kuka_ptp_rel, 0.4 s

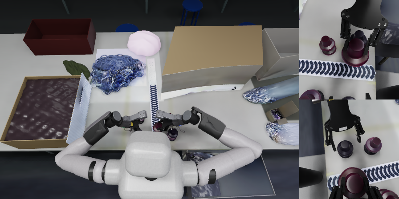R joints 68 68 -75 -128 55 47 32, 310 -56 210, 10 60 -80, 99 -16 0, 38. L joints -22 54 35 -129 -19 58 -53, 307 58 170, 11 -59 -80, -98 -20 1, 70. Camera -87 19 1252, 49 -1 -87, 2 -100 2

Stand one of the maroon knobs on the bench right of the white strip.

R: PTP_REL {A1 0.32, A2 10.61, A3 -1.26, A4 2.10, A5 -5.85, A6 -9.56, A7 11.00}
R: GRIP(21.5)
L: PTP_REL {A1 -5.16, A2 -8.32, A3 7.48, A4 0.65, A5 0.86, A6 6.86, A7 5.29}
